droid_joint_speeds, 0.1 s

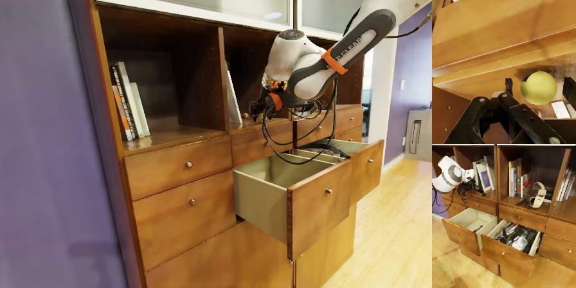R joints -7 5 16 -115 -43 155 57, 707 87 373, 65 -16 -74, 24 97 0, 62. Camera -10 614 474, 90 -39 -22, -41 -91 -8

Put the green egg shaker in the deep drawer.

[0.01, 0.00, -0.01, 0.00, 0.00, 0.00, 0.00, 0.30]
